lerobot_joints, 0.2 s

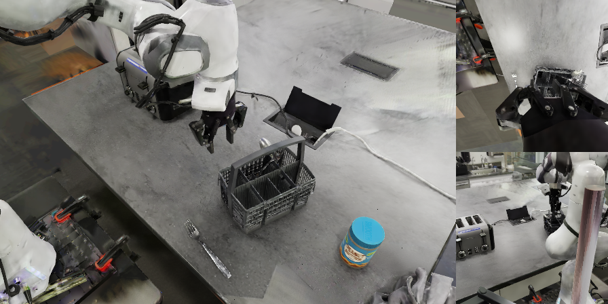R joints -28 -3 0 -126 1 125 76, 470 -240 228, 3 1 -100, 97 -26 3, 53. Camera 67 -619 765, 52 46 -72, 66 -75 0
{"j1.pos": -27.7, "j2.pos": -3.3, "j3.pos": 0.3, "j4.pos": -126.5, "j5.pos": 0.7, "j6.pos": 125.2, "j7.pos": 75.9, "grip.pos": 60}

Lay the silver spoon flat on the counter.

{"j1.pos": -27.6, "j2.pos": 6.5, "j3.pos": 0.2, "j4.pos": -113.9, "j5.pos": 3.8, "j6.pos": 120.1, "j7.pos": 73.6, "grip.pos": 60}
